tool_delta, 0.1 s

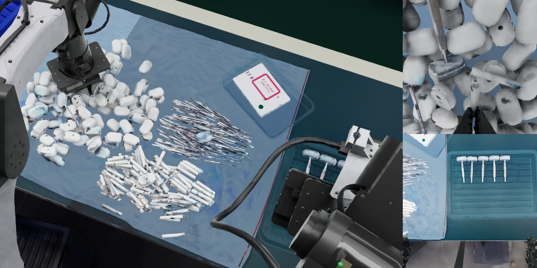R 166 578 157, 19 88 44, 92 -1 -38, 94. L -225 836 468, -1 100 -3, 87 2 49, 5. Camera 890, 0 91 41, 100 0 0

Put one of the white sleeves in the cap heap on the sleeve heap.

R500500500 L501501495499501500496
